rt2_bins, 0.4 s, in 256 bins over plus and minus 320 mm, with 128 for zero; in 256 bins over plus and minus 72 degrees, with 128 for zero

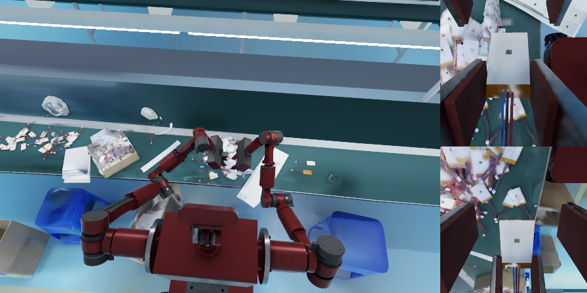R 492 -79 182, 0 42 -91, -100 0 0, 54. L 492 -23 186, 1 -42 -91, -100 0 -1, 27. Camera -136 -41 1335, 53 3 -84, 8 -100 1

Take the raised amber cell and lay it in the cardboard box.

0 128 128 128 128 128 128 105 130 130 128 128 128 131 194
